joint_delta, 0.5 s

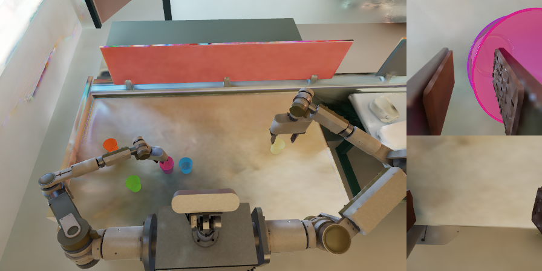R joints 24 38 -106 -71 -104 -126, 423 -371 402, 0 -1 -100, 3 -100 1, 84. L joints 18 50 -102 -71 69 -50, 493 225 106, 15 -18 -97, -27 -95 14, 26. Camera -141 16 1335, 54 -3 -84, -4 -100 1

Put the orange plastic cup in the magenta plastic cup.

L487495490490508499501
